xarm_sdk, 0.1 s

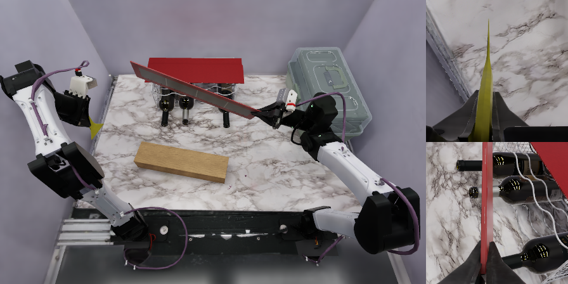R 326 -101 276, 35 94 -1, 89 -33 32, 3. L 326 473 228, 41 -19 -89, -40 -91 1, 7. Camera -110 43 852, 49 -1 -87, -1 -100 0
right.set_servo_cartesian([325.6, -101.0, 276.2, 91.5, -71.5, 158.4])
right.set_gripper_position(31)
left.set_servo_cartesian([326.1, 472.7, 227.9, 179.4, -26.8, -23.5])
left.set_gripper_position(70)

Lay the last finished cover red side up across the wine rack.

right.set_servo_cartesian([330.7, -99.1, 269.8, 91.2, -38.7, 159.0])
right.set_gripper_position(0)
left.set_servo_cartesian([325.9, 472.9, 227.8, 179.4, -26.7, -23.5])
left.set_gripper_position(0)
